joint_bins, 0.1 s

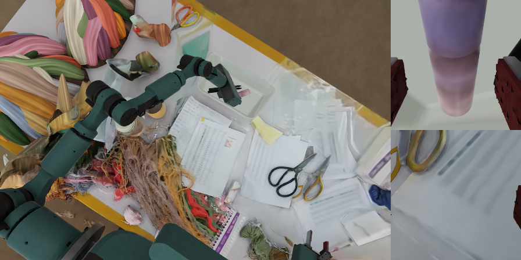R joints 117 -82 69 137 -20 -70 -158, 314 -430 129, 77 -3 -64, -2 -100 2, 57. L joints -46 95 76 -29 -15 -46 41, 635 91 42, 23 -44 -87, 60 77 -23, 38. Camera 330 95 972, 9 6 -99, 54 -84 0

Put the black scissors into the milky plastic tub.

128 128 128 128 128 128 128 164 112 123 116 110 143 130 120 111
